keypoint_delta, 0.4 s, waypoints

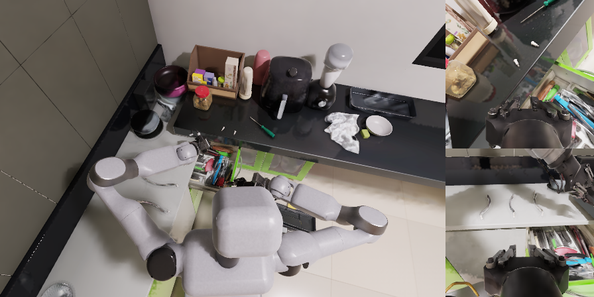R 29 1151 479, -79 56 23, 28 0 96, 23. L -58 1137 750, 31 66 68, 46 52 -72, 20. Camera 1268, 1 85 52, 100 -2 0

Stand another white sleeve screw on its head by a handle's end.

R500500500500500495502500504 L585487506501487514480512495
